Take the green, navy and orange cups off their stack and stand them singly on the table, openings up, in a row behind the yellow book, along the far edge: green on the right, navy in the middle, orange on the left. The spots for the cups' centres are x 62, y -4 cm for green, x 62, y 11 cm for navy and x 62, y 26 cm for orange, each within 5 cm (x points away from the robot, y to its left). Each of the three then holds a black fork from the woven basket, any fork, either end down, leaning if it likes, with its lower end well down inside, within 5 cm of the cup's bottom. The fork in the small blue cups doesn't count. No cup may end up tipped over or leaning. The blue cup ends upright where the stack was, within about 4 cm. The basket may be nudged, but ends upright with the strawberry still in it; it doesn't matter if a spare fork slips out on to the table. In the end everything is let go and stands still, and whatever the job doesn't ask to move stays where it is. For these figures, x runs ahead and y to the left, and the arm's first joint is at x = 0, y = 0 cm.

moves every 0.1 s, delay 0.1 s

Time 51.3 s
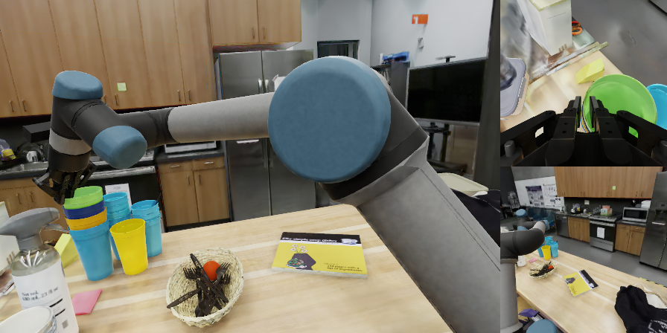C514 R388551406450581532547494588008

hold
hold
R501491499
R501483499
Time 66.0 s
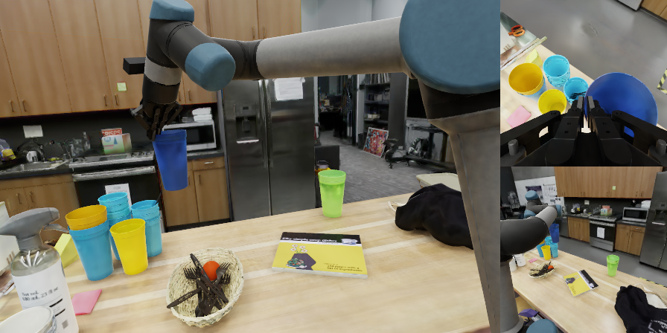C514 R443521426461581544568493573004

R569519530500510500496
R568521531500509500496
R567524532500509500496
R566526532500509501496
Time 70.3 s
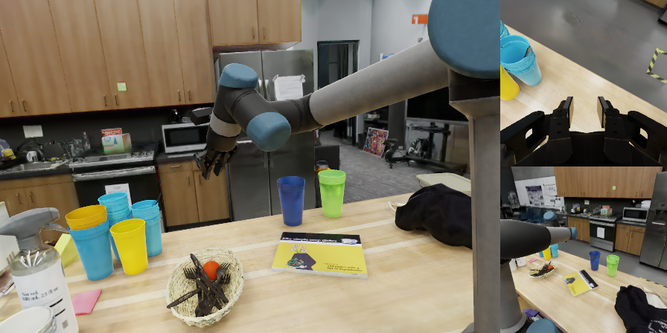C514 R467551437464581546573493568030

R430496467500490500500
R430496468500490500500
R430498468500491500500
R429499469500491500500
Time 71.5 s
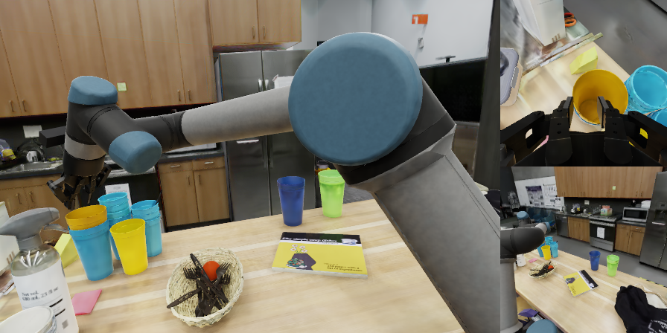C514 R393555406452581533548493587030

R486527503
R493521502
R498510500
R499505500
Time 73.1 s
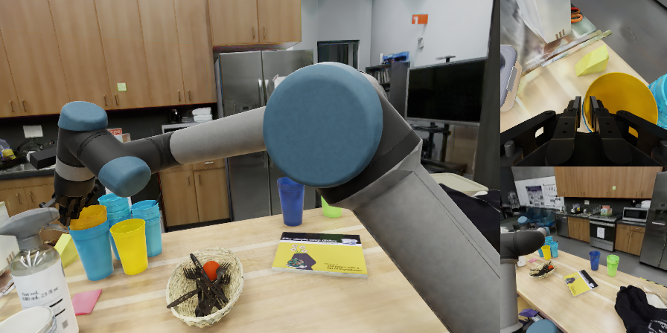C514 R388564406451581533547493588008

hold
hold
R500491500
R500483500
R500468500
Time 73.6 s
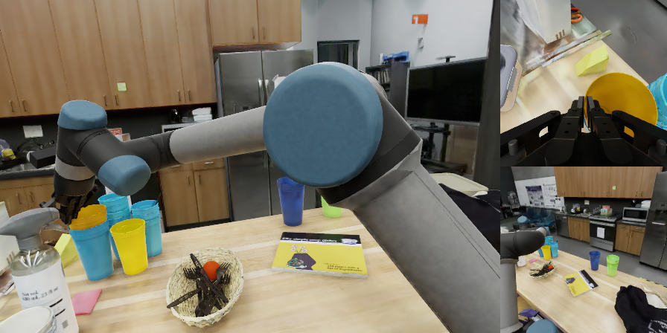C514 R388563406451581532547493588004

R501456500
R501440499
R501432499
R501426499
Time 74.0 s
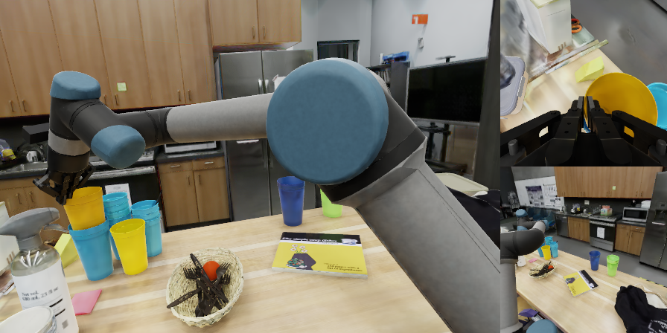C514 R388548406452581532547493588004

R501426500
R501438500
R500448500
R501471500
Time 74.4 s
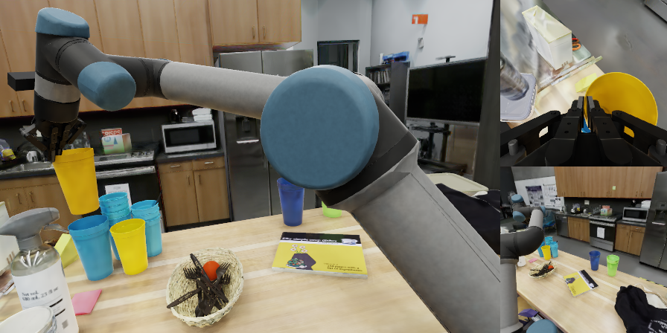C514 R388524406451581532547493588004

R500489500
hold
hold
hold
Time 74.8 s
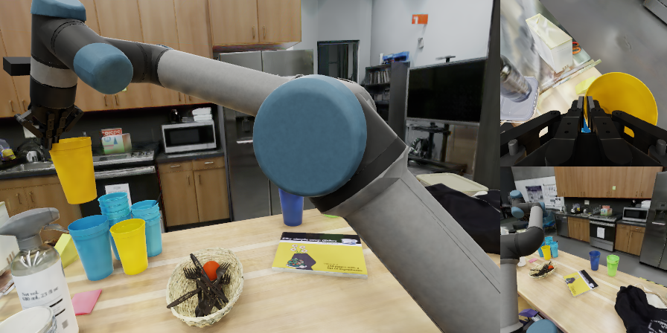C514 R388519406451581532547493588004

R510500504500501500496
R520500508500503500496
R540499516500506500496
R553497520500508501496
R567496525501509501496
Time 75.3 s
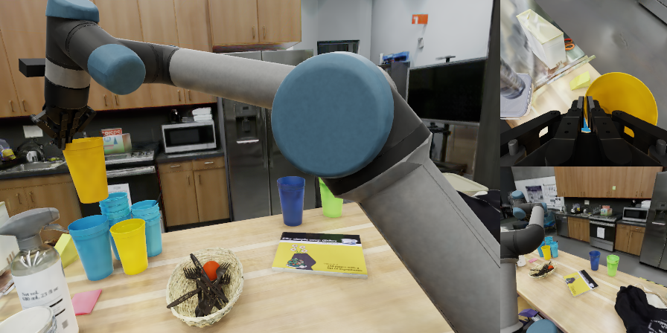C514 R396520409453581534551493586004

R571497527501510501496
R574497528501510500496
R574497528500510500496
R572503529500510500496
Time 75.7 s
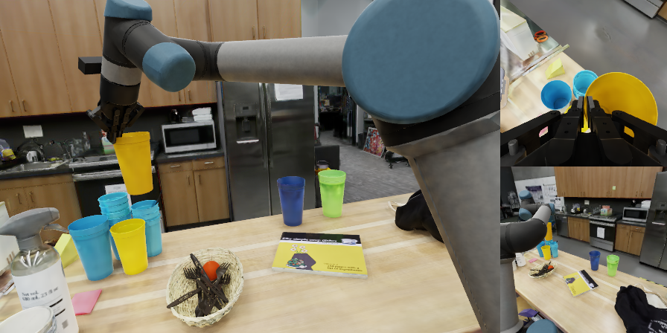C514 R422519419457581540561493579004

R571508531500510500496
R569518532500510500496
R567522533500509500496
R562531533500509501496
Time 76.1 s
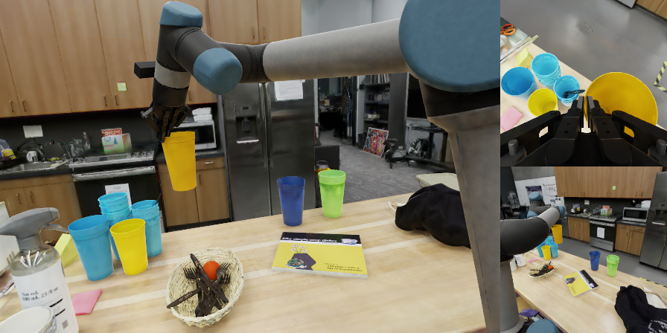C514 R447524430463581545570493571004

R559535534500508501496
R554541534500508500496
R552545534500508500496
R545548531501507500496
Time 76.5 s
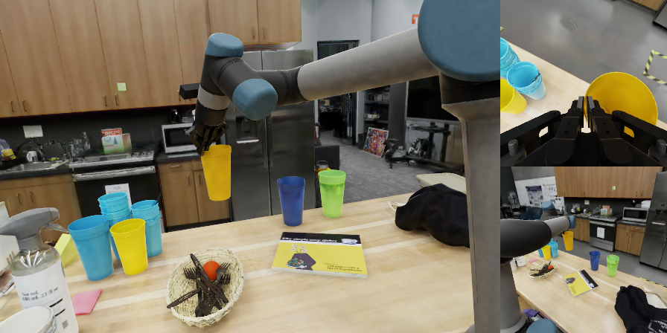C514 R468538443467581549577493563004

R542551529501506500496
R532550523500504500496
R526552519499504500496
R515547510
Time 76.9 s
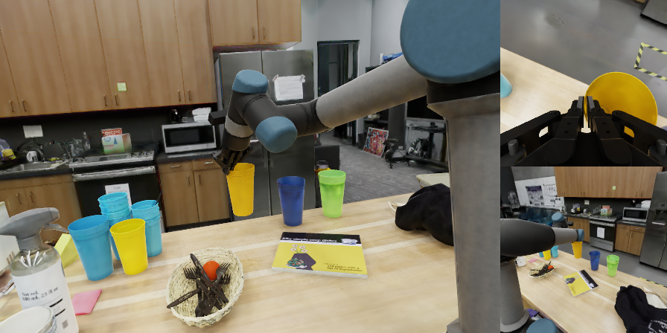C514 R481556453471581551582493557005

R509543506
R503530501
R502521501
R501510500
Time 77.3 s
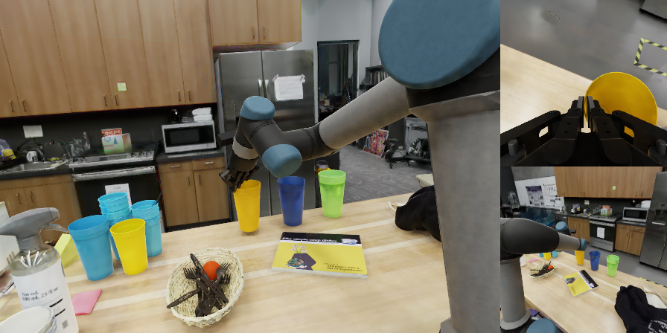C514 R484569455471581552583493556005

R501506500
R501503499
R501503499
hold
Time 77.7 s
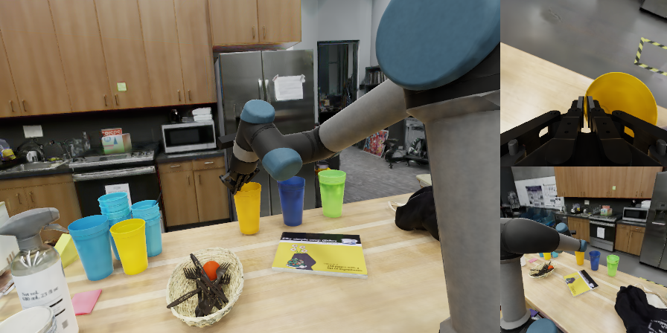C514 R484571455472581552583493556005

hold
hold
R500500500500500500515
R500500500500500500515
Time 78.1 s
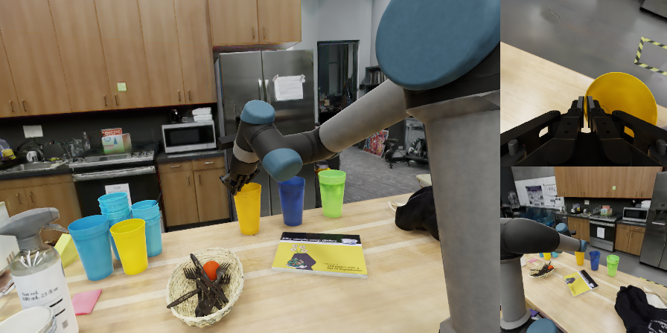C514 R484571455472581551583493556005

R500499500500500500515
hold
R500489500
R500479500
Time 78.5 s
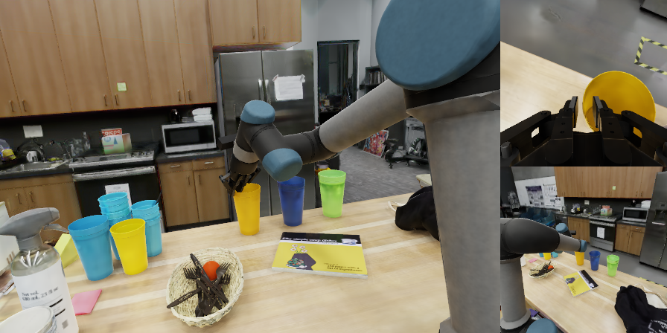C514 R484571455472581551582493556019

R501465488499501500500
R501459475497501501500
R501470451494502502500
R501486436492502502500
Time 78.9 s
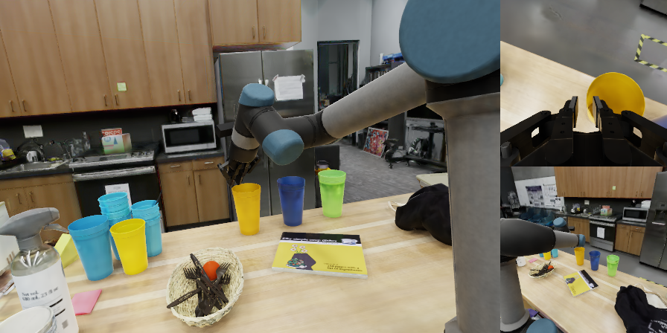C514 R485561449472583549583495555019

R501500425490502502500
R501504425490502502500
R501509424490503502500
R502511424490503502500
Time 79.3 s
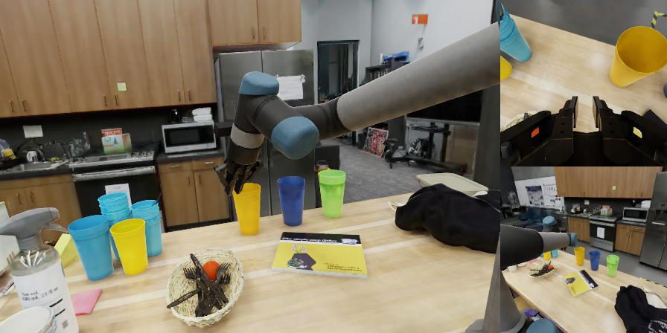C514 R485561423471588539585504553019

R502514424490502502500
R502515425491502502500
R502518426492502501500
R502519426492502501500
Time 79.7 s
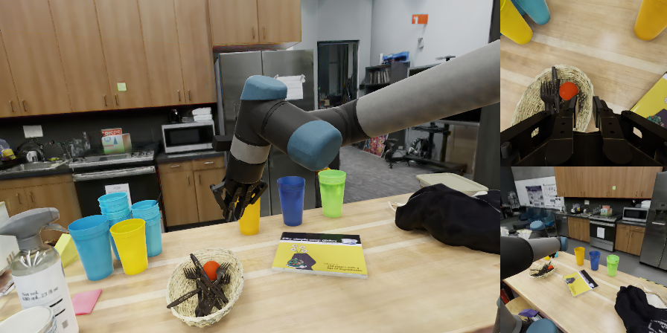C514 R486567396471591529586512549019

R502520431492502501500
R502519435492502502500
R502516450494501501500
R502512461496501501500
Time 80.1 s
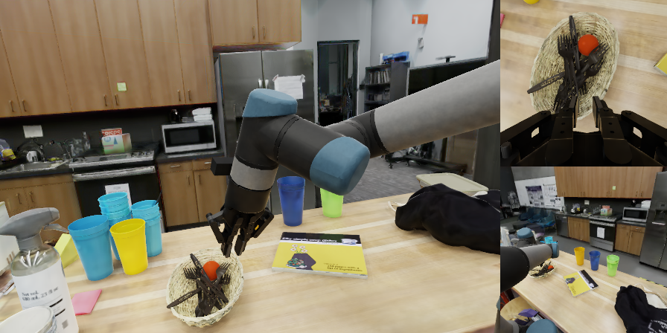C514 R487575372470593520587518546019

R501505480
R500501491
hold
hold
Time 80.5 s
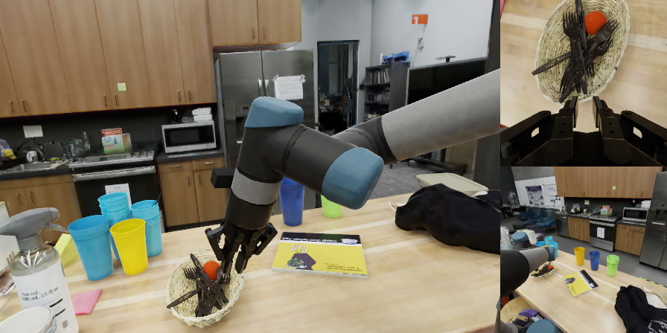C514 R487577364470594518587519545019

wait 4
R496500498502504498500
R493501497503508496500
R486504495507516492500
R481506494509522489500
R476509493512528486500
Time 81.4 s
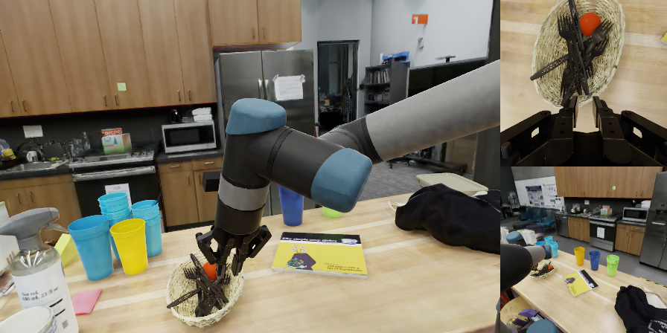C514 R484578363479594527594511533019

R475512493512530486500
R477519497512529486500
R481526501510526488500
R490527506506515492500
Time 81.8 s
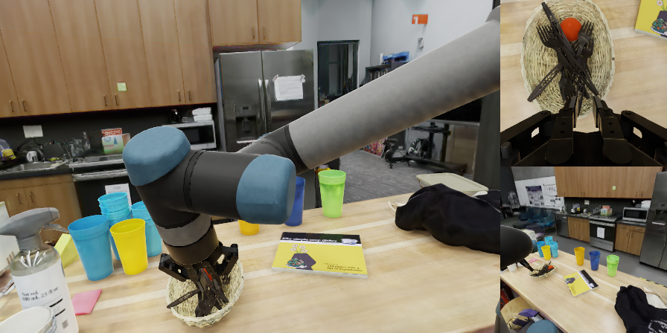C514 R476583361509590543600492498019

R498525509503507497500
R502519509
R503518508
R503515507
